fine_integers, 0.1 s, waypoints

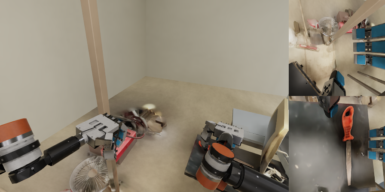R 632 -338 43, -10 16 -98, -31 93 18, 109, tips -102 -44 147, -143 -173 141, -114 -190 139, -85 -206 137. L 534 129 114, 5 9 -99, 100 -2 5, 40, tips -100 64 136, -101 119 137, -73 133 134, -43 141 127. Base. Camera 117 0 562, 90 1 -43, 1 -100 1
63200,-33786,4290,4954,-30175,-2620,10894,-10169,-4404,14660,-14309,-17310,14122,-11423,-18999,13900,-8512,-20615,13674,53379,12912,11402,-22227,-21751,-1542,4019,-10034,6424,13642,-10138,11897,13688,-7349,13253,13449,-4319,14095,12656,0,0,0

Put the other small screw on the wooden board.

62610,-34593,4490,3674,-30342,-2921,11098,-10166,-4435,14649,-14261,-17245,14142,-11379,-18936,13918,-8459,-20533,13694,53345,12912,11485,-22223,-21717,-1522,4092,-9990,6468,13616,-10123,11872,13677,-7296,13162,13405,-4284,14029,12615,-31,-7,0
